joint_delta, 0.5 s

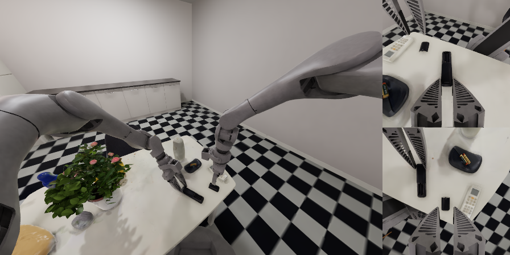R joints 66 -22 -140 -107 114 -46 -6, 415 -116 83, 1 1 -100, 89 -46 0, 44. L joints -49 30 153 -82 -50 -23 -38, 398 76 20, -26 -47 -84, -88 48 0, 34. Base. Camera 48 24 678, 84 0 -54, 0 -100 0

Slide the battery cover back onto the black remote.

R506487495483508498488501 L500500500500500500500490 B500500500
